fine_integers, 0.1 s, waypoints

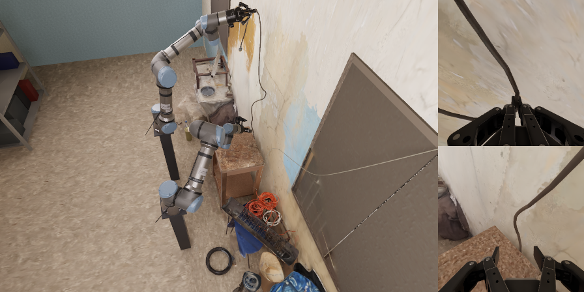R 678 181 761, 68 39 -62, 66 -70 28, 67. L 682 318 1648, 97 -15 19, -4 67 74, 8. Camera 125 -1174 2312, 14 62 -77, 97 -22 0
67838,18063,76142,-25011,-11809,-13373,6732,68169,31803,164772,6827,12324,5899,753

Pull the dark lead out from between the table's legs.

69419,18469,74984,-24221,-13109,-14562,5806,68161,31785,164795,6785,12325,5909,49
